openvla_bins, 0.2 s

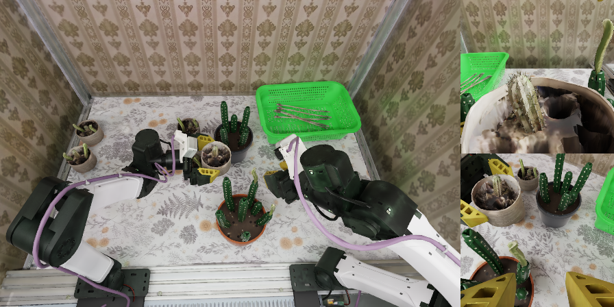R 110 41 606, -45 -22 86, 82 -48 30, 36. L -43 13 727, 99 -4 10, 9 85 -53, 83. Camera 840, 2 -54 -84

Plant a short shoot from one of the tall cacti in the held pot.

126 133 124 126 123 128 102 128 128 128 128 128 128 199
